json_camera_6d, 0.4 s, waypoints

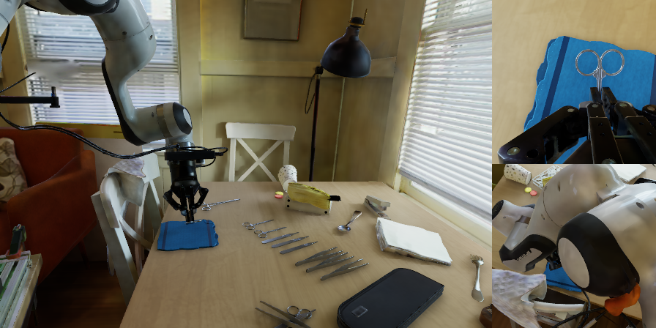R -158 155 860, 19 94 -28, -91 6 -41, 5. Camera 432, 3 -96 -27
{"arm": {"position": [-0.158, 0.155, 0.860], "rotation": [0.367, -0.337, -0.867, -0.911, 0.060, -0.408], "gripper": 0.005}}

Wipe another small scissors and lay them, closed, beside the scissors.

{"arm": {"position": [-0.141, 0.176, 0.813], "rotation": [0.372, -0.318, -0.872, -0.908, 0.068, -0.413], "gripper": 0.000}}
